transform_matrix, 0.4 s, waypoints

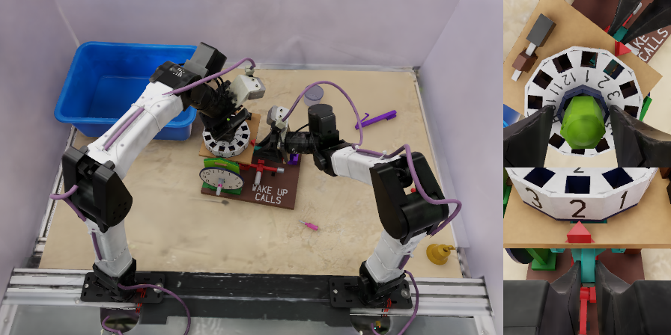R 344 -20 128, 15 95 -26, 99 -16 0, 12. L 355 60 210, 23 -49 -84, -90 -44 2, 56. Camera -158 -1 963, 47 0 -88, 2 -100 2
right matrix: 0.045 0.987 0.151 0.344 0.257 -0.158 0.953 -0.020 0.965 -0.004 -0.261 0.128; gripper: 0.012
left matrix: 0.379 -0.897 0.226 0.355 -0.753 -0.441 -0.489 0.060 0.538 0.015 -0.843 0.210; gripper: 0.056

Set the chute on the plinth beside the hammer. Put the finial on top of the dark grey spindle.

right matrix: 0.040 0.986 0.165 0.346 0.256 -0.169 0.952 -0.012 0.966 0.004 -0.259 0.128; gripper: 0.000
left matrix: 0.734 -0.462 0.497 0.355 -0.381 -0.887 -0.261 0.068 0.561 0.002 -0.828 0.234
